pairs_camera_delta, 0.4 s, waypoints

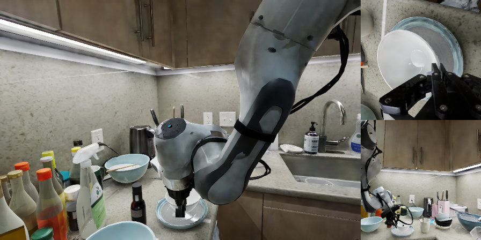R 8 292 578, 8 80 59, -3 59 -81, 5. Camera 585, -4 -99 -16

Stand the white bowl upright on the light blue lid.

position x=-5 y=+3 z=+2 rotation rx=-0.4 ry=-1.1 rz=+1.4 grip=-5
